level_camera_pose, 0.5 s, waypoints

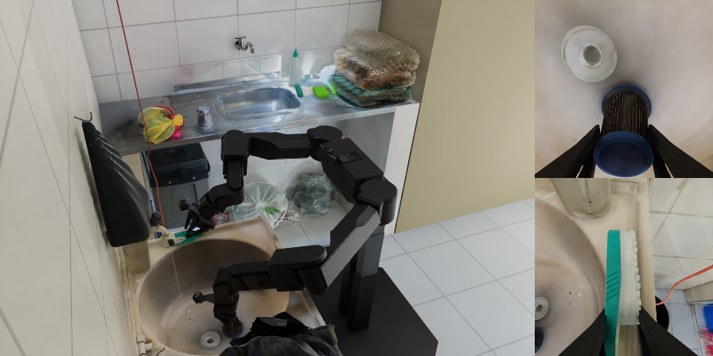R -271 1058 1215, -66 71 -24, -39 -5 92, 23. L -128 1254 1019, 4 100 0, 11 -1 99, 47. Base. Camera 1097, 0 56 83, 100 0 0
R432765554434571476461495592023 L468814505504600500511499599047 B500500500

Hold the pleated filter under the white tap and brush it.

R436752553427565477450473582000 L469807504502600500511500599003
